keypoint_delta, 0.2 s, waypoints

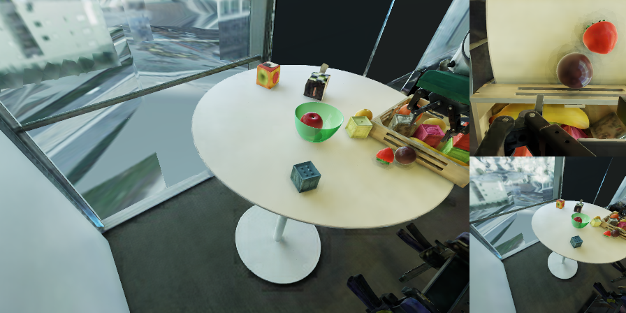R 517 393 479, 2 100 0, -59 1 81, 76. Camera 511, 0 71 70, 100 1 0

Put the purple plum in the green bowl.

R494511500490500502500499498
